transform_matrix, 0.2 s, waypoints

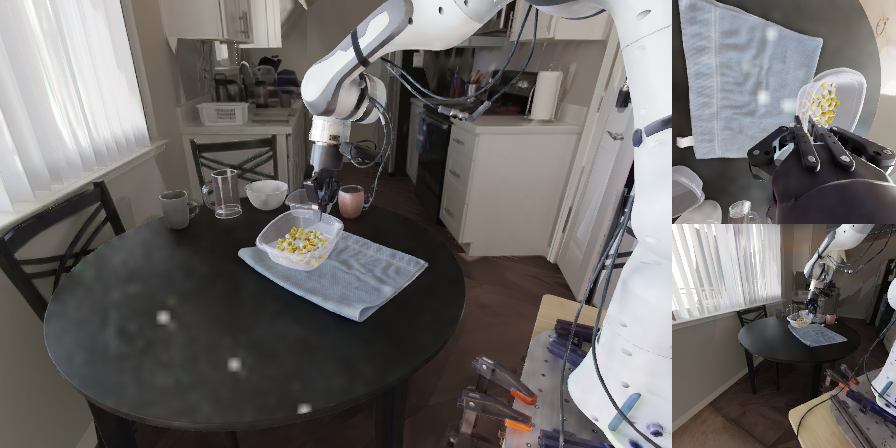R 623 -73 173, -1 25 -97, -7 97 25, 16. Camera 139 568 509, 51 -75 -41, -83 -56 0
matrix: -0.997 -0.075 -0.006 0.623 -0.074 0.965 0.251 -0.073 -0.013 0.251 -0.968 0.173; gripper: 0.016

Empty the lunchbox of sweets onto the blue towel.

matrix: -0.965 -0.262 -0.021 0.631 -0.263 0.962 0.069 -0.141 0.002 0.072 -0.997 0.194; gripper: 0.000
